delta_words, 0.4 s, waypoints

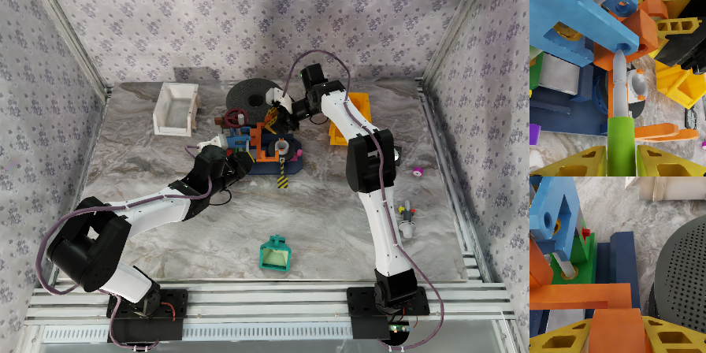R 0 837 661, -86 52 -2, 1 4 100, 20. L -64 813 513, 50 48 72, 67 -74 2, 13. Camera 947, -1 87 49, 100 1 0

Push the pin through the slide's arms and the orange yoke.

R left 16 down 1 away 1 tipaway 1 close 14 L right 0 tipaway 0 close 13
